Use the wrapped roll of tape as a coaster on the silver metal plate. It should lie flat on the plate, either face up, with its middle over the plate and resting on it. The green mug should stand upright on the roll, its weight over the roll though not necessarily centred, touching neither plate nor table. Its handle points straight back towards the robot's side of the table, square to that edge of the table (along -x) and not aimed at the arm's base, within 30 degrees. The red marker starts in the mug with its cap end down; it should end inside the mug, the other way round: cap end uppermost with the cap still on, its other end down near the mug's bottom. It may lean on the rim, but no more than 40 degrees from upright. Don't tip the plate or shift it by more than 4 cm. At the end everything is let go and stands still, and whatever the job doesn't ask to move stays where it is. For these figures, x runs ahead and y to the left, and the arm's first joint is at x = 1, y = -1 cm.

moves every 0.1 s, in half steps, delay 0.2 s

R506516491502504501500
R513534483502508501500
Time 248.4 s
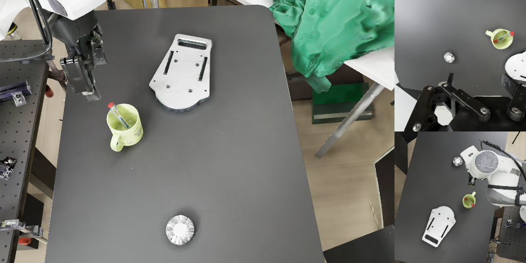C564 R461633334511597479496522598088e336543354

R526564465504516501500
R534582457506520502500
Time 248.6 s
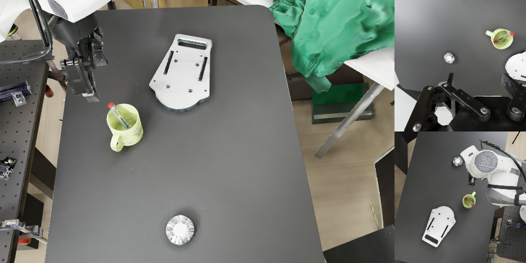C564 R463638332510597480500521598088e341542354

R538594450507522504500
R542594449508524502500
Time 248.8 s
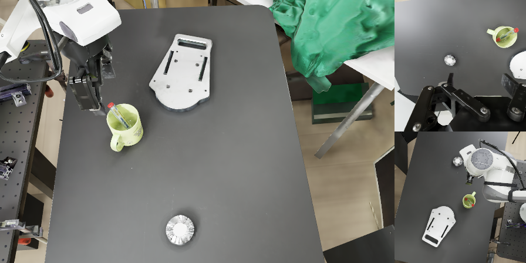C564 R465645329508598481505519598088e347541353

R542594449508524502500
R540594448506524502500
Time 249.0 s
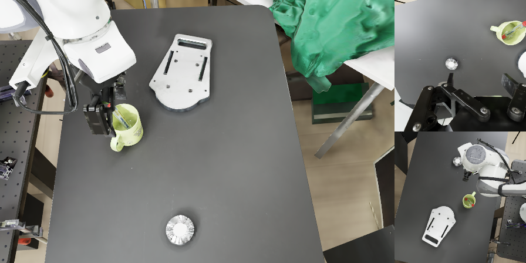C564 R470657322505598483516516597088e360541351

R540596448508526502500
R542596449508524500500
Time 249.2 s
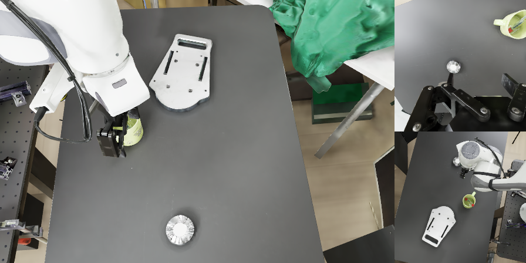C564 R473665318503599485523514596088e368543349

R543594447508524500500
R542594449506524500500
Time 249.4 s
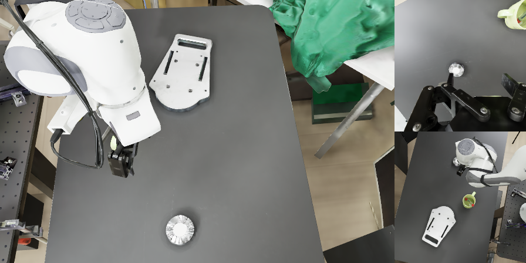C564 R477678311501599488534511593088e382547345

R544594451508524500500
R542596449509524498500
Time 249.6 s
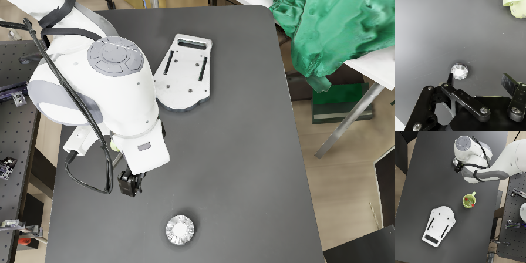C564 R481688306500600491543509590088e392552342

R543596447509524498500
R542596449509524498500
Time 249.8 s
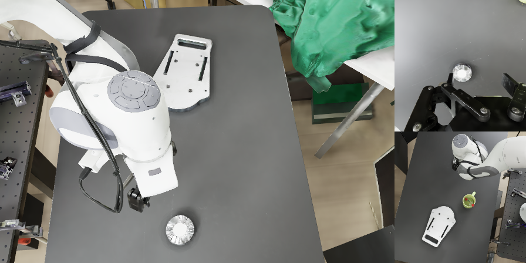C564 R485698300499600494551506586088e401559338

R541588455507522498500
R538580456507520498500
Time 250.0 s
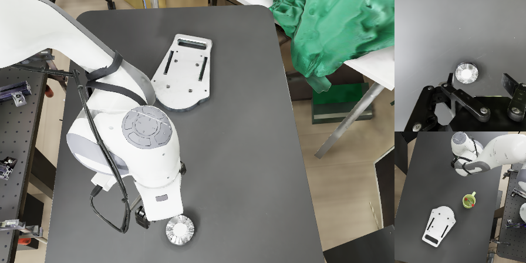C564 R488706296499600496557504582088e407564335

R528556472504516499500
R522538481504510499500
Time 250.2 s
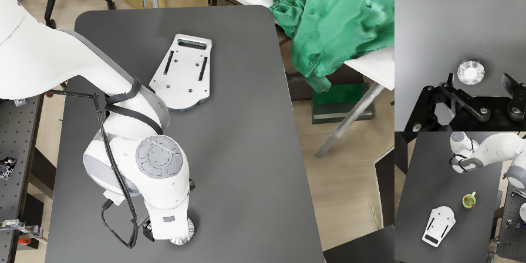C564 R492716291500600498564501577088e413573331

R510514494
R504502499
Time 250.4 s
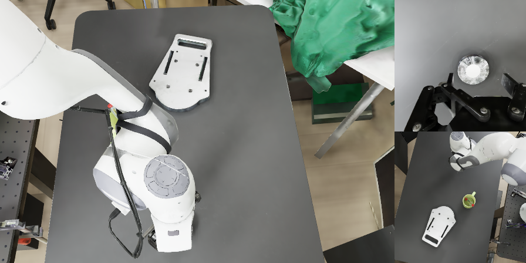C564 R494720289500600499566501575088e415576329

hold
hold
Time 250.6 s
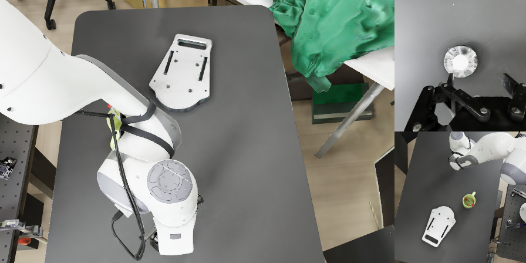C564 R494720289500600500566500575088e416576329

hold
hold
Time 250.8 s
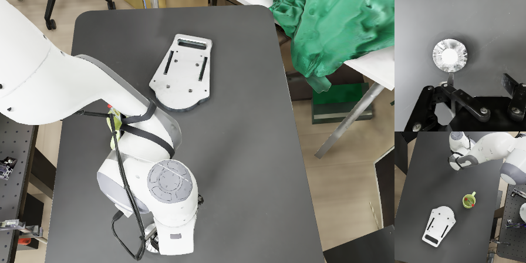C564 R494720289500600500566500575088e416576329

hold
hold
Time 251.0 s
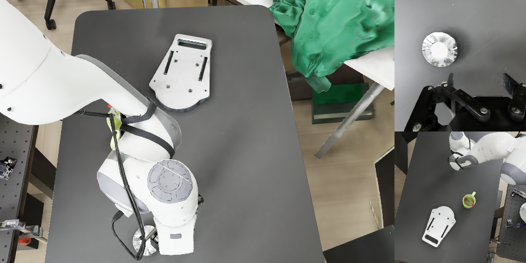C564 R494720289500600500566500575088e416576329

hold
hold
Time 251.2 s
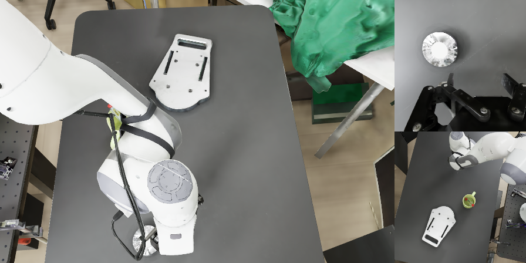C564 R494720289500600500566500575088e415576329

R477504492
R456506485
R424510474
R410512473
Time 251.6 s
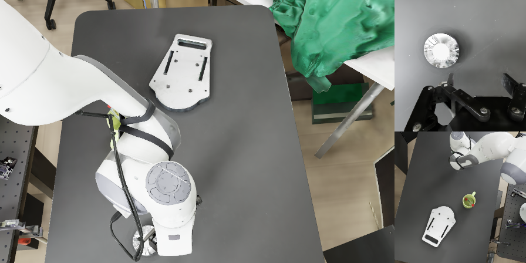C564 R490720287499600500566500575088e414575328

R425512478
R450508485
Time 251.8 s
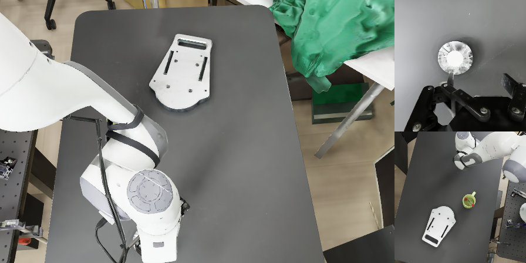C564 R478722284499600500566500575088e411572326

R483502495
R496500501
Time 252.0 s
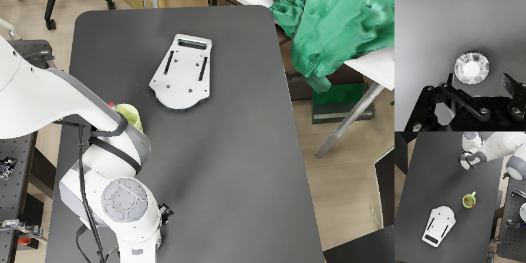C564 R474723282500600500566500575088e410571325

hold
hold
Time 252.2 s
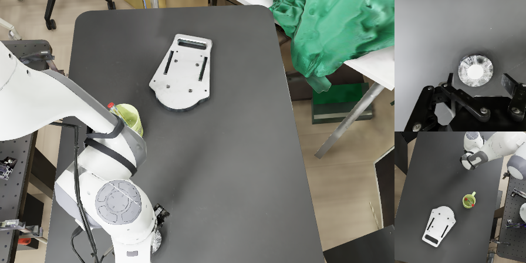C564 R474723282500600500566500575088e409571325

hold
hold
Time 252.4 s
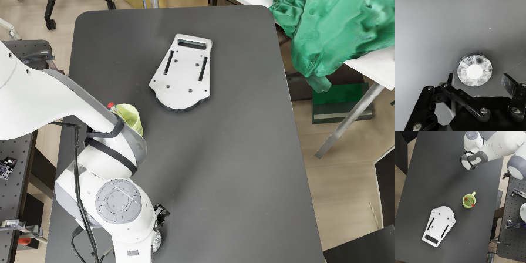C564 R474722282500600500566500575088e409571325

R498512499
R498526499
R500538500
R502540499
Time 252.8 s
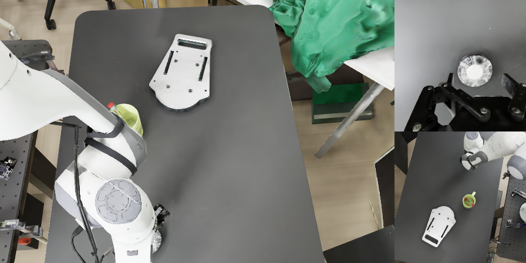C564 R474724283500600500566500575088e410572324

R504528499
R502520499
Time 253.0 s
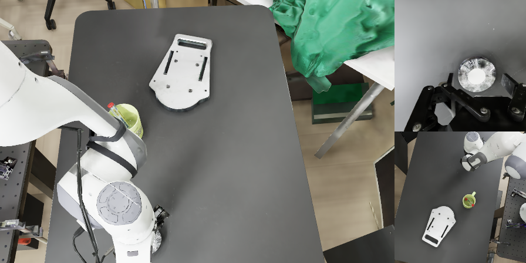C564 R474729283500600500566500575088e412575323

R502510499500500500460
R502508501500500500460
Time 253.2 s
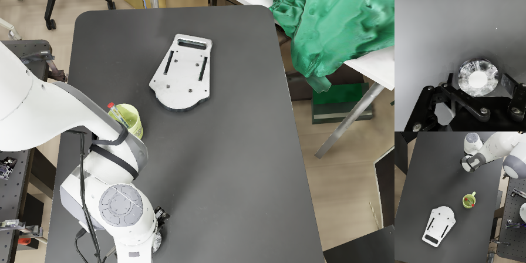C564 R474731282500600500566500575088e413576323

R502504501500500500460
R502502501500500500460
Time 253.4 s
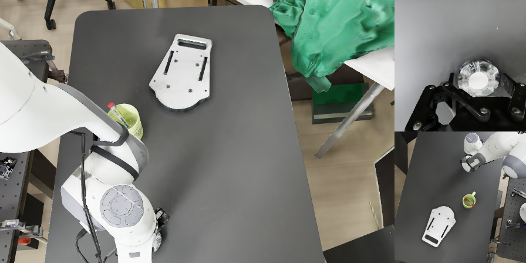C564 R474731283500600500566500575073e413577323

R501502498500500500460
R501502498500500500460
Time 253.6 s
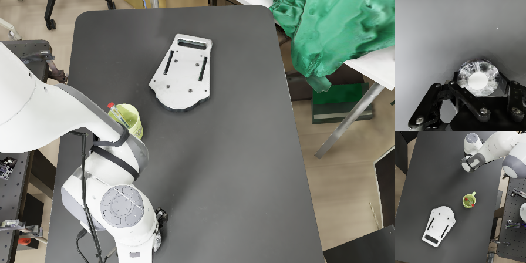C564 R474731283500600500566500575072e413577323

R501482498500500500460
R500460500
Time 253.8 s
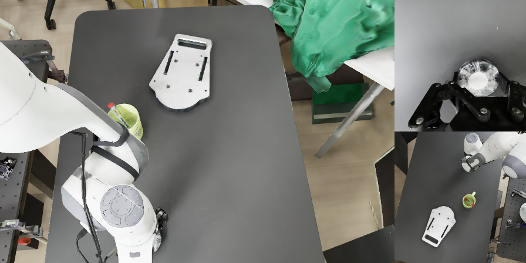C564 R474731282500600500566500575072e413577323

R506442534500496500490
R507442570499492502490
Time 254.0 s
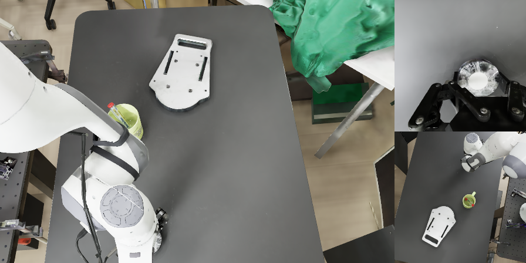C564 R475727283500600500566500575072e411574324

R514470607499488502490
R514492615500486500490
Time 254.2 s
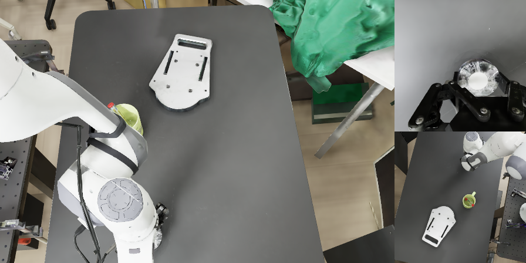C564 R476721292500600500563500578072e410569329

R514502615498486499490
R515500616498488499490
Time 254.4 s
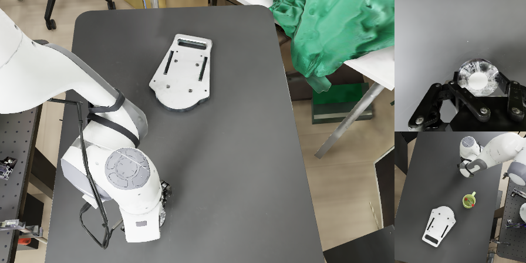C564 R478721304500600501558500581072e410568334

R517496618498488499490
R517496616500486500490
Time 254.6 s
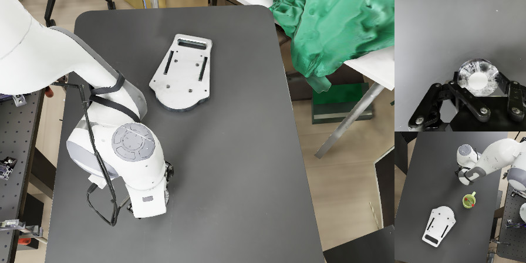C564 R480722317500600500554500584072e411567339

R516498614500486500490
R518498614500486500490
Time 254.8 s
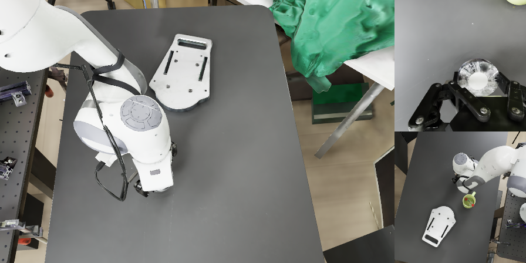C564 R482722330500600500550500587072e412567344

R519498617498486499490
R520498615498488499490
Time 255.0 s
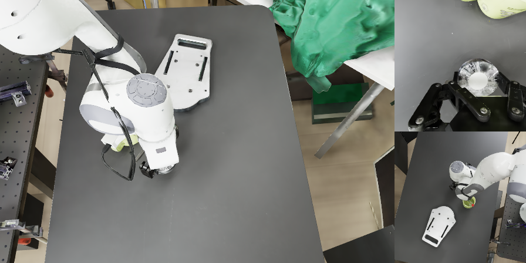C564 R484721342500600501545499589072e412567349

R520500615498488501490
R520502615499486502490
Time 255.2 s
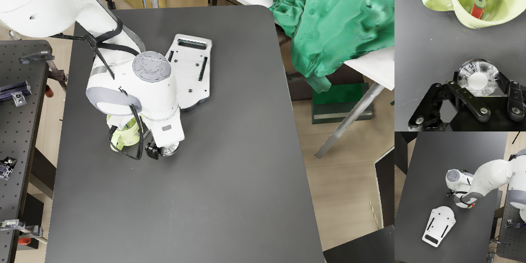C564 R486721355500600500540500591072e413567355

R522502613499486502490
R520500615500486500490
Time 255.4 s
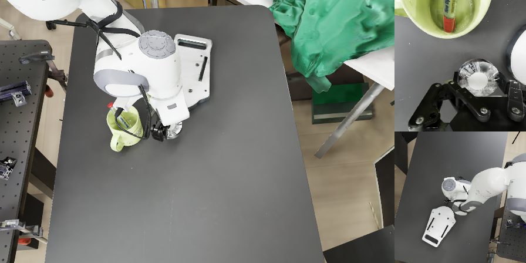C564 R488721368500600500535500594072e413568360

R520500615498486499490
R519500617498488499490
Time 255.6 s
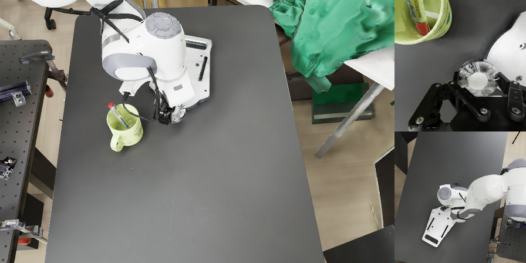C564 R490721380500600501530499595072e414570365

R520502606498488501490
R521502596499488502490
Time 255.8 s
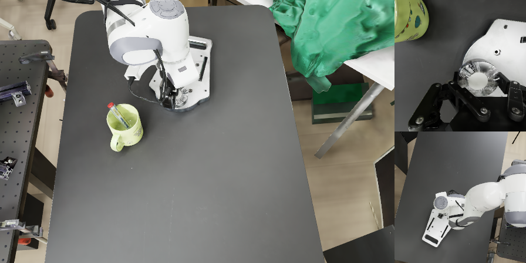C564 R491721390501600500527500596072e414571369

R516500566499492502490
R511500546498494499490
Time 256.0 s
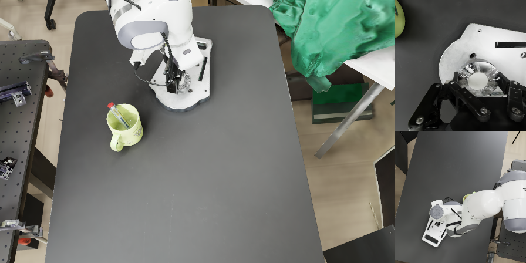C564 R493722400500600500522500598072e415574373

R504500517
R501500504
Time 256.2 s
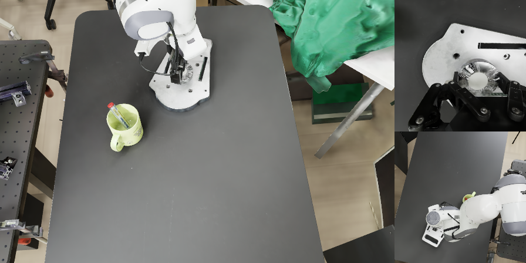C564 R494722406500600500520500598072e416575375

R502500494
R502498494
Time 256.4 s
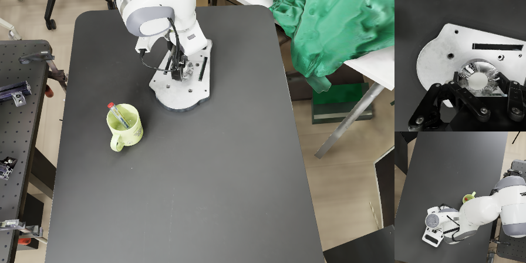C564 R494722407500600500520500598072e416576376

hold
hold
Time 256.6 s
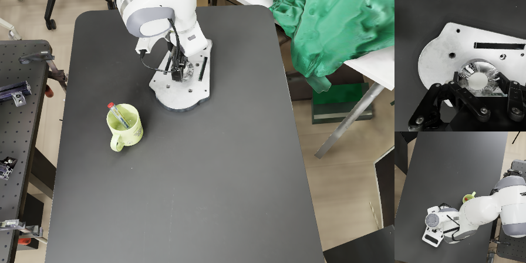C564 R494722406500600500520500598072e416576376

R500506500
R500512500
R500518500
R504514501
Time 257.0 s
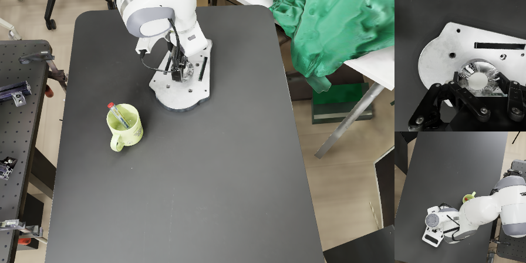C564 R494723406500600499519501598072e416576376

R504512501
R502512501
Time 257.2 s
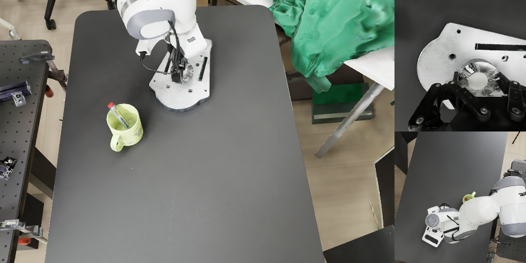C564 R494724406500600499519501598072e417577376

R502512501
R502508501500502500516
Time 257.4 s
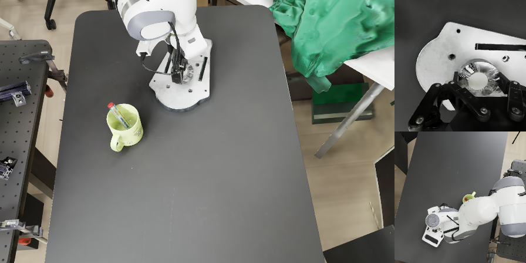C564 R494725406500600499519501598072e417578376

R504502501500502500516
R502502501500500500516
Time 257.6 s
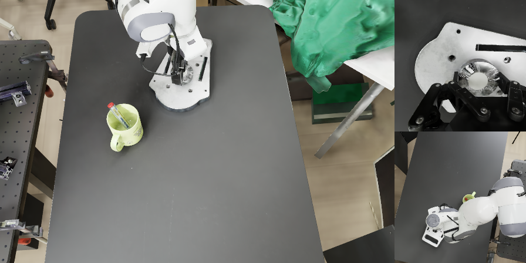C564 R494726406500600499520501598075e417578376

R500502500500500500510
hold
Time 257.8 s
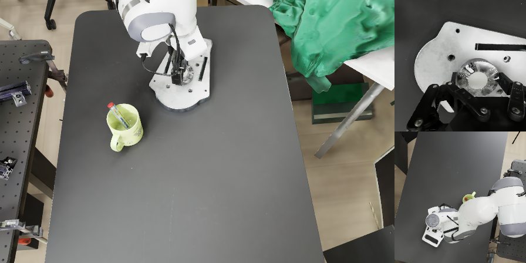C564 R494726406500600499520501598087e417578376

hold
hold
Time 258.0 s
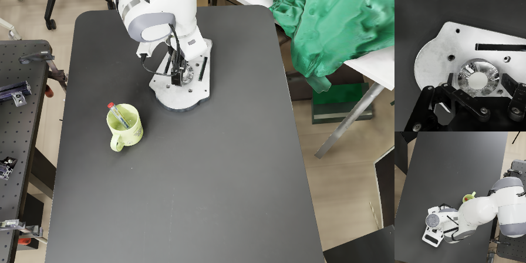C564 R494726406500600499520501598088e417578376

R500478500
R500456500
R482420481502504507471
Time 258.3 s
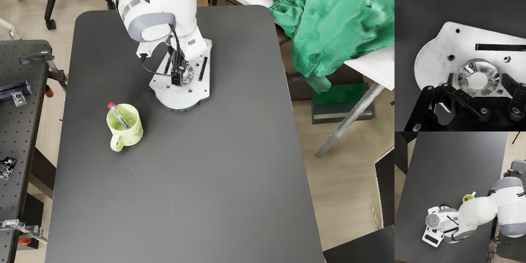C564 R495724406500600500520500598088e416577376

R464406462503510513470
R439422431507518522474
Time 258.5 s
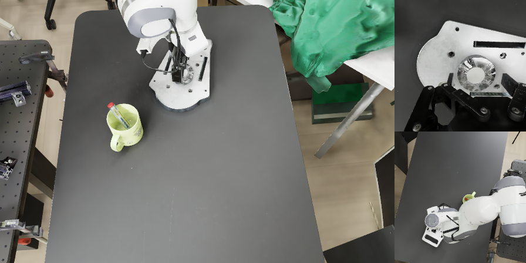C564 R494718405499600500522501598085e414573374

R422450412511524530483
R414472403514526533493
